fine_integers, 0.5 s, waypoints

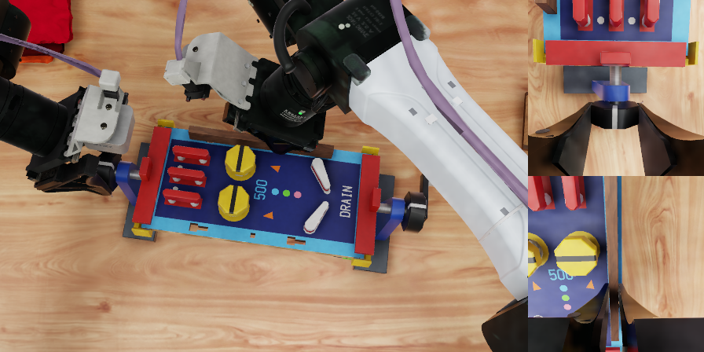R 348 -11 122, -6 45 -89, 98 -14 -14, 9. L 316 183 110, -19 -68 -70, -98 13 14, 44. Camera 148 -1 755, 24 0 -97, 0 -100 0
34754,-1120,12212,-20907,-17492,-3430,883,31632,18328,10966,16479,-17678,5217,4418

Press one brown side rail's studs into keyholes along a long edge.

33937,-4612,11055,-21774,-17288,-2095,0,31641,18312,10977,16449,-17699,5274,28
